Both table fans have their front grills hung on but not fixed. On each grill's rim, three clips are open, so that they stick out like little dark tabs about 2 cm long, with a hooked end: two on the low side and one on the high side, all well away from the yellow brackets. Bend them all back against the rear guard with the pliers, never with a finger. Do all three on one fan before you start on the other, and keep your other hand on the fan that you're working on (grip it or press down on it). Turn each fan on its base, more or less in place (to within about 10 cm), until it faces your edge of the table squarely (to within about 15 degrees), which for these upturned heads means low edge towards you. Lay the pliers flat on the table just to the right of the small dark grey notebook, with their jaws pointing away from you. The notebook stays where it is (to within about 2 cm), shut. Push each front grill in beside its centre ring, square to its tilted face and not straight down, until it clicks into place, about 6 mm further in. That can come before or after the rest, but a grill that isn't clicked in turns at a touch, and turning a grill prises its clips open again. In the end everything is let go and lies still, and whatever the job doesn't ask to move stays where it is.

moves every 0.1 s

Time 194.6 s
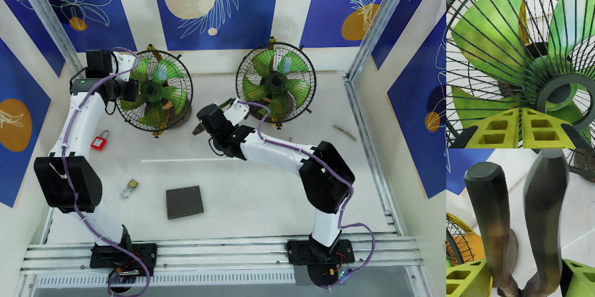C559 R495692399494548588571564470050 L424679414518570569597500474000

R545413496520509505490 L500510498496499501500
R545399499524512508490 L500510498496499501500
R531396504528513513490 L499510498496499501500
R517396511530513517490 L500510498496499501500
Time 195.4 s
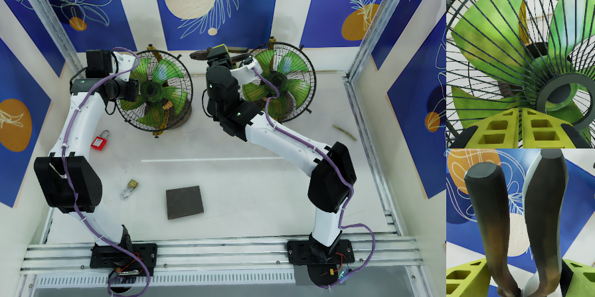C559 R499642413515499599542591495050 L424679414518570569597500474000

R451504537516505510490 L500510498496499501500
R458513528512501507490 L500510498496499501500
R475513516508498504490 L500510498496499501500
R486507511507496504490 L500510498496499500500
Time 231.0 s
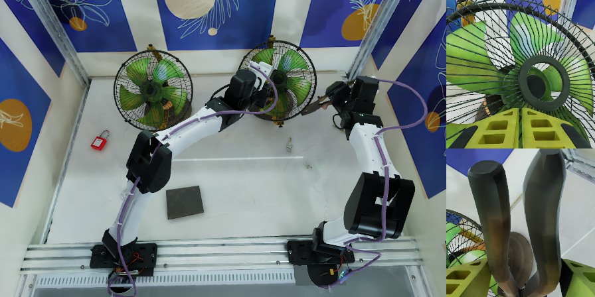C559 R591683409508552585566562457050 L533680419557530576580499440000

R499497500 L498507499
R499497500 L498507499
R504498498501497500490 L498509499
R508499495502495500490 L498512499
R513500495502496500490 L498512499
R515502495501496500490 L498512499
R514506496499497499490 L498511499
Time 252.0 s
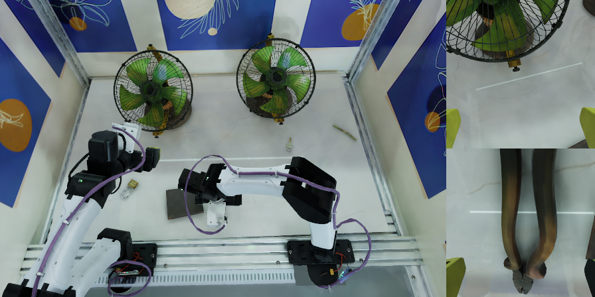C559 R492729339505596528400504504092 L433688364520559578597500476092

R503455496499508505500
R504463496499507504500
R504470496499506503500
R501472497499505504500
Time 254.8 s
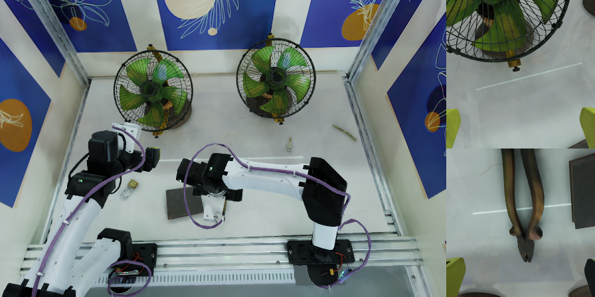C559 R492716338502596528401499511092 L433688364520559578597500476092

done
